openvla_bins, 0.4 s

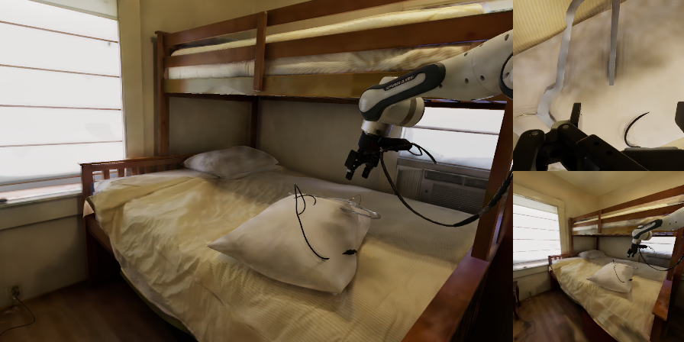R 347 27 1048, -22 90 39, -81 5 -58, 88. Camera 538, 6 -98 -21

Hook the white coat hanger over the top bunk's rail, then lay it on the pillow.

129 128 128 128 128 128 255
